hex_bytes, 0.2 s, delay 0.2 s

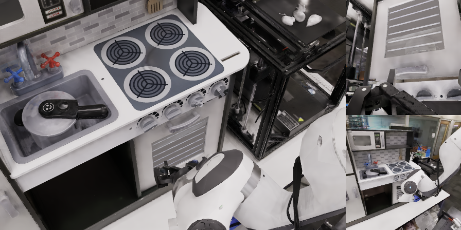R 29 908 515, -9 64 76, -99 0 -11, 87. Camera 1344, 0 81 59, 100 0 0

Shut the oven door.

800800800800800800000
